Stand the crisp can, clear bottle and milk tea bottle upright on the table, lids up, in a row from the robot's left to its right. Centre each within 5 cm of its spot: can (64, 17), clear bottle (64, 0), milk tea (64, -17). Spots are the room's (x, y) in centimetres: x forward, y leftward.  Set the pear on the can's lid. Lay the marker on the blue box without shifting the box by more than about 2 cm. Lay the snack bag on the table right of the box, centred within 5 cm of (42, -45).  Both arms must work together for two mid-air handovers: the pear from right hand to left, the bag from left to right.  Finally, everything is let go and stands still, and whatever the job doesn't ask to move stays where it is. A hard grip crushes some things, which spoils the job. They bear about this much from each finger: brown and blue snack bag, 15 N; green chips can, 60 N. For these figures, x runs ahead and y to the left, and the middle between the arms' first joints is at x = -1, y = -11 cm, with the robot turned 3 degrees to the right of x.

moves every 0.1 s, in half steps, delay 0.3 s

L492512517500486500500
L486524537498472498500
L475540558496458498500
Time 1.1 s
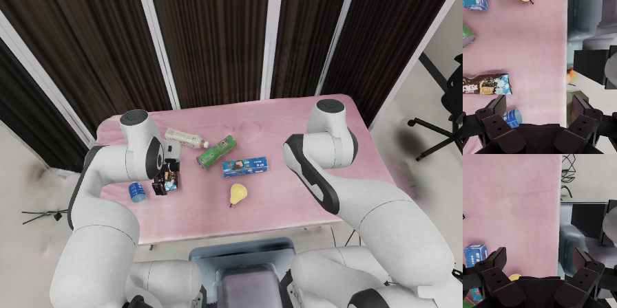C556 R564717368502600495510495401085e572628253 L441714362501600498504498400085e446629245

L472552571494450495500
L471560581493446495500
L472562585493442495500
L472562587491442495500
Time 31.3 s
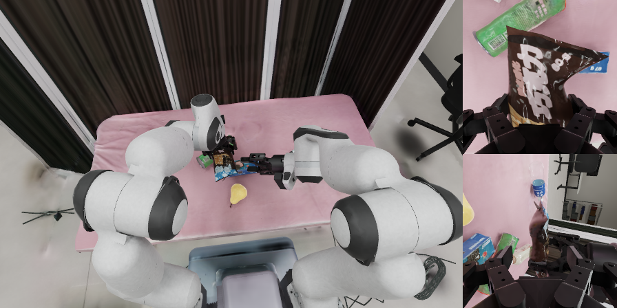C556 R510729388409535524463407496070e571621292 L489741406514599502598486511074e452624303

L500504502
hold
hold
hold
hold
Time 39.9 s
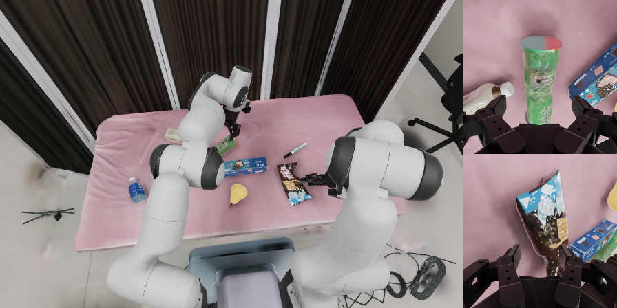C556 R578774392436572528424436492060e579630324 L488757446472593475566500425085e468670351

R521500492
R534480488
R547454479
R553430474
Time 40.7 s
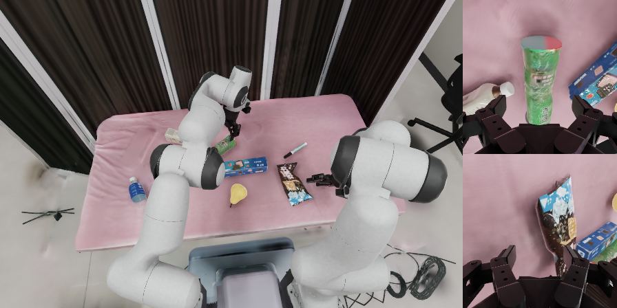C556 R588771390437573527423437490062e581629321 L488757445472593475566500425085e468670351

R501426474495502506511
R495438471495502506500
R489458473495502506500
R489464473495502506500
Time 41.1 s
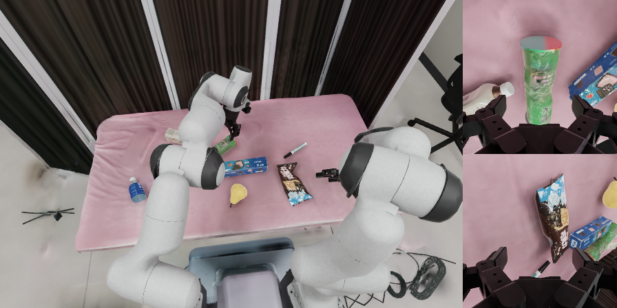C556 R593761390437573528423437490084e582626313 L488757446472593475566500425085e468670351

R489468473495502506500
R489468473493502505500
R489466475496502504500
R489464475496502504500
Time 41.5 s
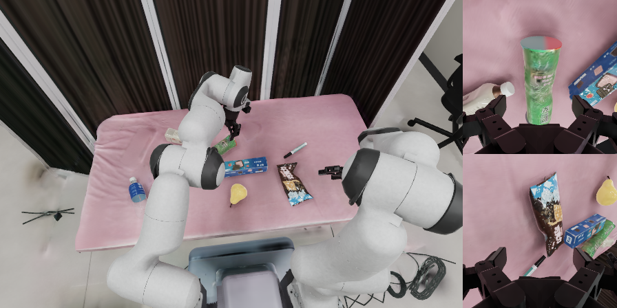C556 R594756390437572529423437490085e581624308 L488757446472593475566500425085e468670351

R489464475496502504500
R489468475495502506500
R489476475495502506500
R489482475495502506500
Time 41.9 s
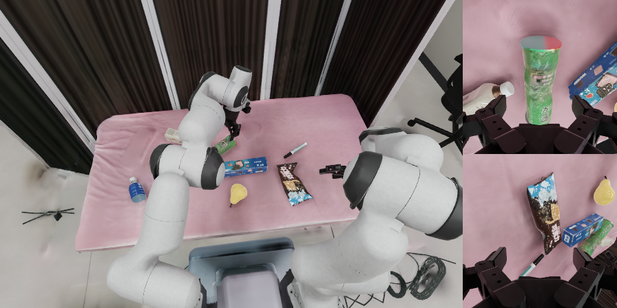C556 R594753390438573529423438490085e581623305 L488757445472593475566500425085e468669351

R489486475493500505500
R489488477493500505500
R489488477494500503500
R490488481
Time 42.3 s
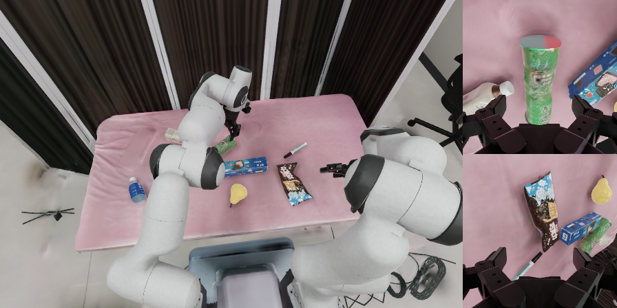C556 R594751389437572529423437490085e581623303 L488757445472593475566500425085e468669351

R491490487
R493492493
R496496498
hold
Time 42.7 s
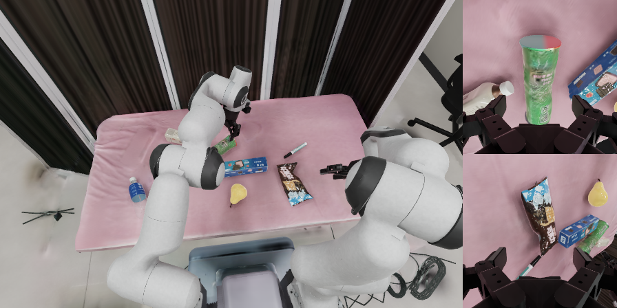C556 R593750387436572527424436492085e581623301 L488757445472593475566500425085e468669351

R500504504
R502506504
R502506504
R504506504
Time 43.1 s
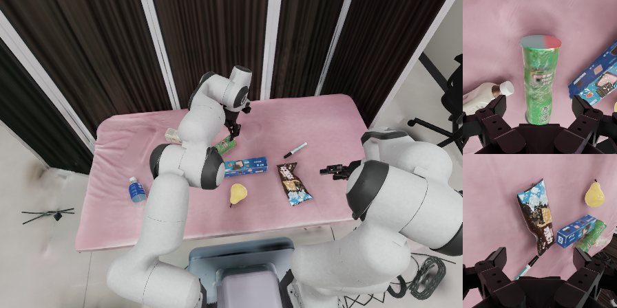C556 R593749386436572527424436492085e581622299 L488757445472593475566500425085e468669351

R504506502
R504506502
R504506502
R504504504
R504504504
R504502504
R503500506
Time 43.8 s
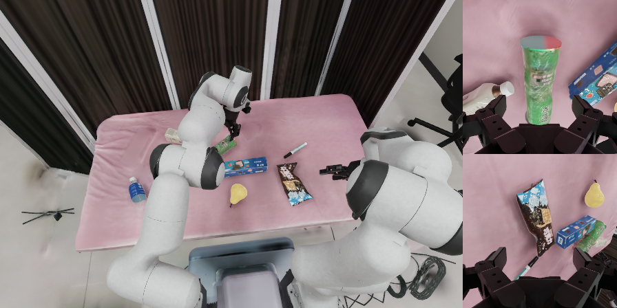C556 R592749386436572527424435492085e581622299 L488757445472593475566500425085e468669351

R503500506
R504500504
hold
hold
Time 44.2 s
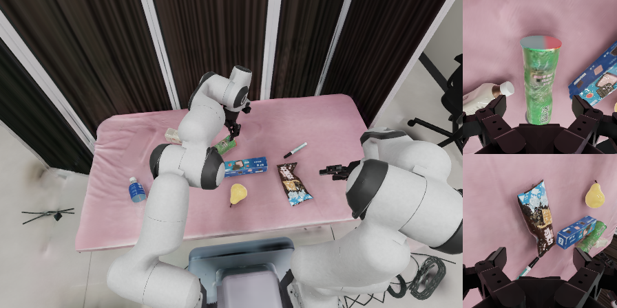C556 R593750386436572527424436492085e581622300 L488757445472593475566500425085e468669351

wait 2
R494500501502486496500 L494524495
R490498503505470493500 L489550491500502500500
R486500502505458491500 L480574484
R482500502505454491500 L474590479
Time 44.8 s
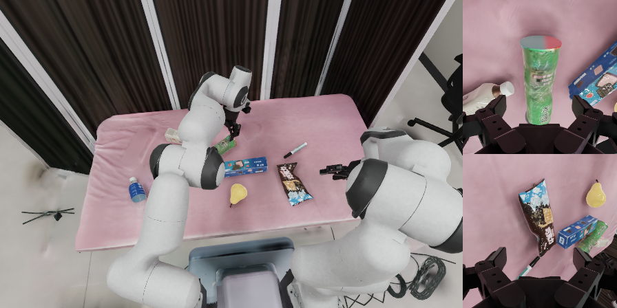C556 R593750387436572527424436491085e581622300 L488757445472593476566500425085e468669351

R484500500503458492500 L474582479498502500500
R484500498503454492500 L472580479
R484500498503450490500 L474576481
R484498498503444490500 L478566483
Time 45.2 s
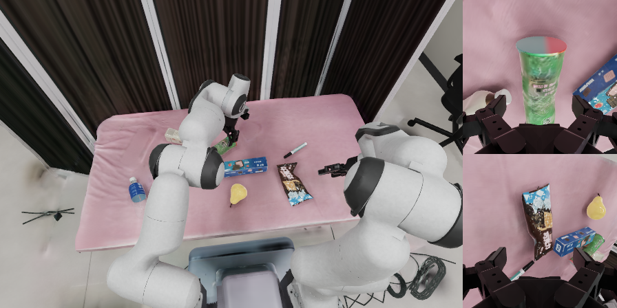C556 R591750388437576517423441476085e580623302 L486769443472593476565500424085e467669351

R482498498503442488500 L481558486
R482498498503442488500 L489538493502502502460
R482500498503442488500 L494522499502502502460
R484500496503442490500 L498510504502500502460
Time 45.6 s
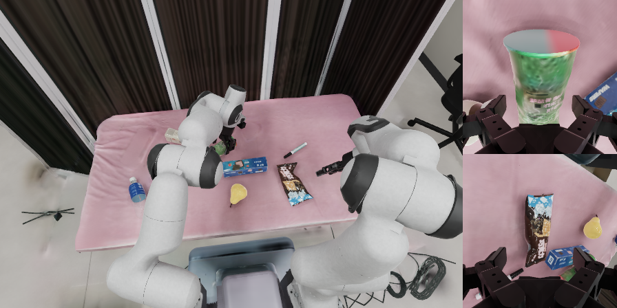C556 R589750388439579506426446459085e580623305 L482778440472593475565499424085e466669352

R486500496503442490500 L497504508502500502460
R486498496503442490500 L499504508502500502460
R488498497501442488500 L499504508502500502460
R489498495501442488500 L499480506502500502460
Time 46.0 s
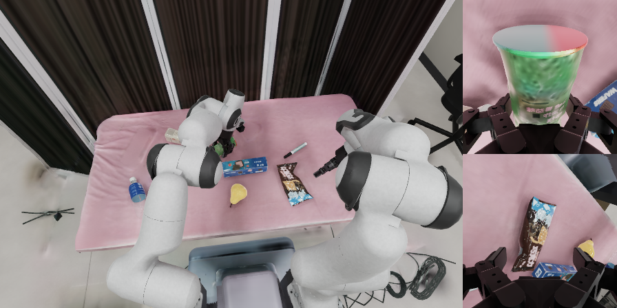C556 R586750389446584490439453436085e578624309 L482781439472593475565499424066e466669352

R489496495501442488500 L500458504
R491496495501448490500 L502428502
R493496493501452492500 L502400498
R495496493499458492500 L501386492
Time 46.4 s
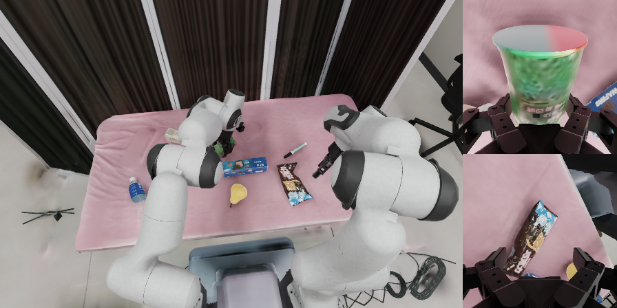C556 R583750390457588479455459421085e576624311 L481781439471593476565500424066e466668351

R495496493499454492500 L500388486
R495496493499450490500 L500396482494502499490
R493496495501446488500 L500428480494502499490
R491496495501444488500 L501456478492502499490
